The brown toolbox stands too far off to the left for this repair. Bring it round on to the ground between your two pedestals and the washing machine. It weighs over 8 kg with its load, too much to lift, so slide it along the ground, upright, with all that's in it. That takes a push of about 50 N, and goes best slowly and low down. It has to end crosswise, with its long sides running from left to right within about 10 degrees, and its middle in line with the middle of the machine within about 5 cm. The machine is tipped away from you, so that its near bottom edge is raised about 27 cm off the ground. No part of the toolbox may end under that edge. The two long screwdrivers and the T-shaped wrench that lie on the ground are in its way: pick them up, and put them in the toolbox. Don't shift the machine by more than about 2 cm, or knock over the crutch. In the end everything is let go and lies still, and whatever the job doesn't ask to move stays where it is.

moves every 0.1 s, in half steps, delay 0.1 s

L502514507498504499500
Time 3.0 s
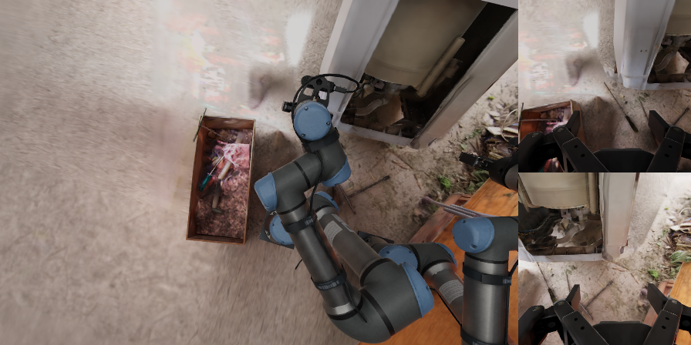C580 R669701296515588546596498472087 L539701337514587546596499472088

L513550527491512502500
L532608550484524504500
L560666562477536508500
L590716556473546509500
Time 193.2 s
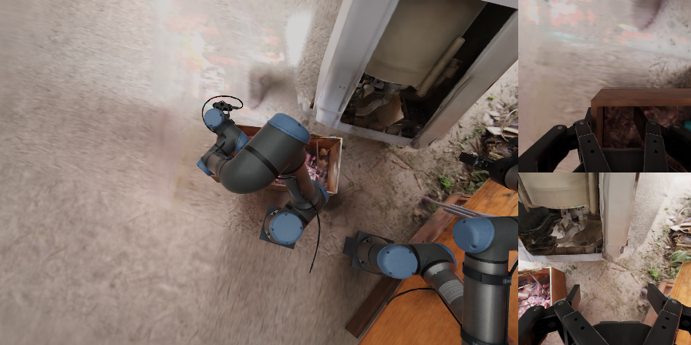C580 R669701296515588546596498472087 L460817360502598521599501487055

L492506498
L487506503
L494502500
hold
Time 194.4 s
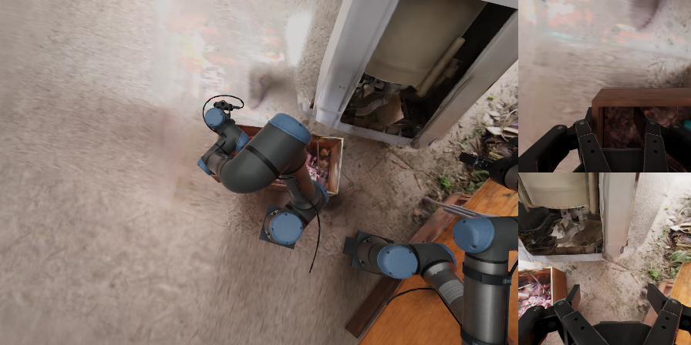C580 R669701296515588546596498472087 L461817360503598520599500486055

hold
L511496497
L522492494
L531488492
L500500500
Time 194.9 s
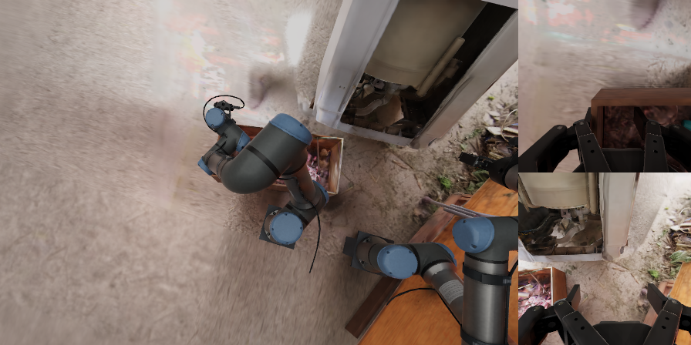C580 R669701296515588546596498472087 L461817360502598520599500486055

L500500500
hold
L495504503
hold
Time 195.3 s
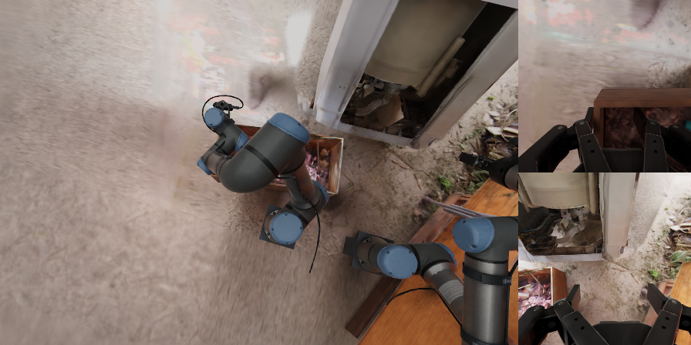C580 R669701296515588546596498472087 L461818361503598520599500486055

hold
L509494498
L519490497
L528486495
L500500500
L500500500
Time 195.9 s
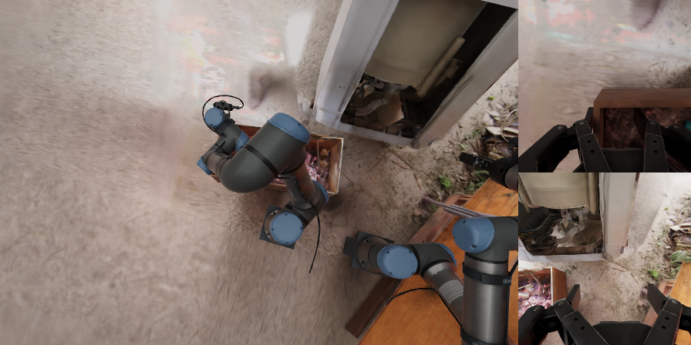C580 R669701296515588546596498472087 L461818361503598520599500486055

hold
L497502503
L500500500
L509494498
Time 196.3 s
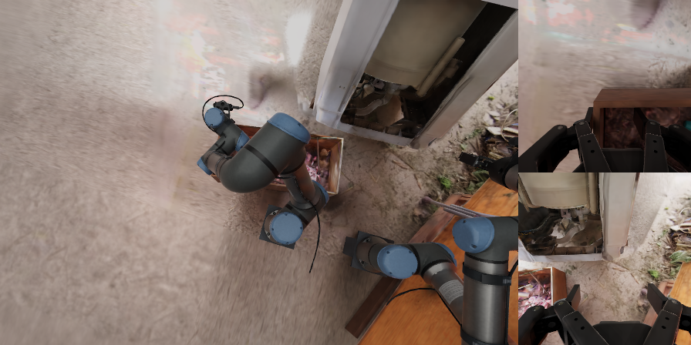C580 R669701296515588546596498472087 L461818361503598520599500486055

L518490495
L526488495
L500500500
L500500500
hold
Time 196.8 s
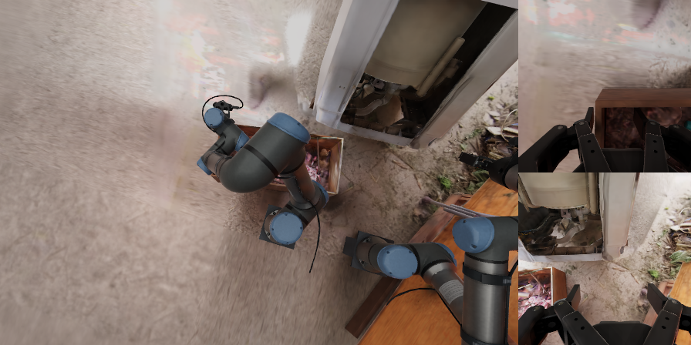C580 R669701296515588546596498472087 L460818361502598520599500486055

L495504503
hold
L509494498
L519490497
L529486493
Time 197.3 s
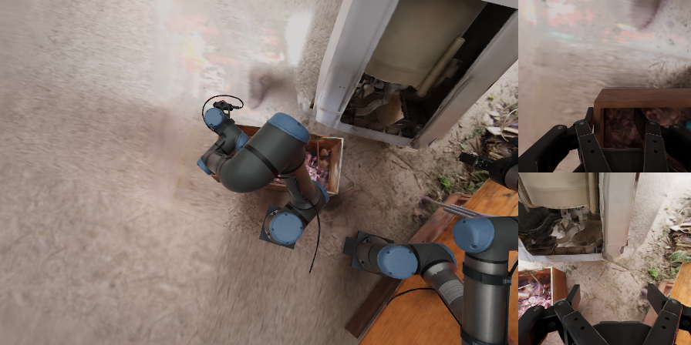C580 R669701296515588546596498472087 L461817361503598520599500486055

L531488492500502500500
L500500500500500500500
L500500500
hold
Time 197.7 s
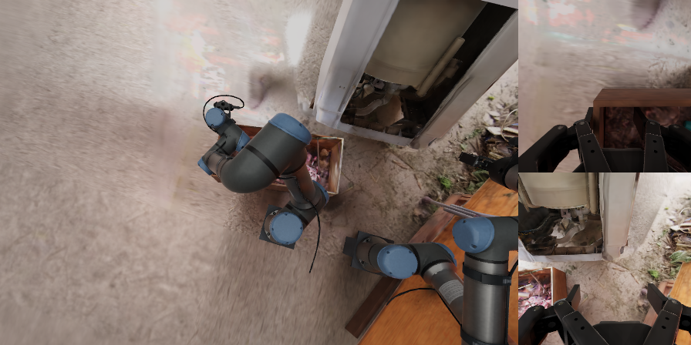C580 R669701296515588546596498472087 L461817360502598520599501486055

L495502503
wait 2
L511496499
L520494495501502498500
L529490493
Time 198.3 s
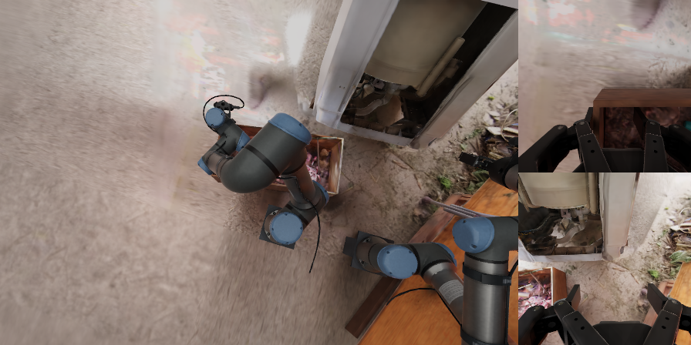C580 R669701296515588546596498472087 L462817361502598520599501486055

L500500500500500500500
L500500500
L506498502
hold
